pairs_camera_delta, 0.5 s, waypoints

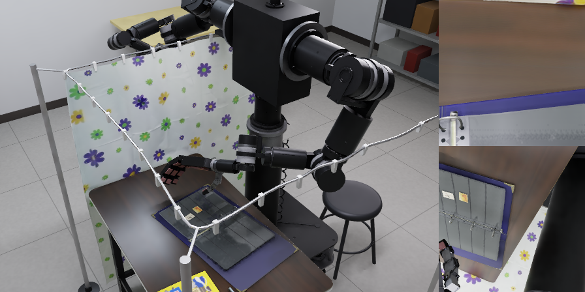R -249 -314 2292, 0 81 59, 97 15 -20, 117, tips -37 85 167, 69 210 227, 65 238 202, 64 257 169. L -100 187 1901, 8 51 86, 99 -14 -1, 117, tips -31 -93 163, 58 -217 210, 49 -244 186, 45 -261 153. Camera 1386, 0 -83 -56

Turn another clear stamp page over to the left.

R: thumb thumb_x=+0 thumb_y=+0 thumb_z=+0 index index_x=-1 index_y=+0 index_z=+0 middle middle_x=+1 middle_y=+0 middle_z=+0 ring ring_x=-1 ring_y=+0 ring_z=+0 | L: position x=+6 y=+31 z=+69 rotation rx=-7.4 ry=-9.7 rz=+0.5 grip=-1 thumb thumb_x=+0 thumb_y=+0 thumb_z=+0 index index_x=+0 index_y=+0 index_z=+0 middle middle_x=+0 middle_y=+0 middle_z=+0 ring ring_x=+0 ring_y=+0 ring_z=+0
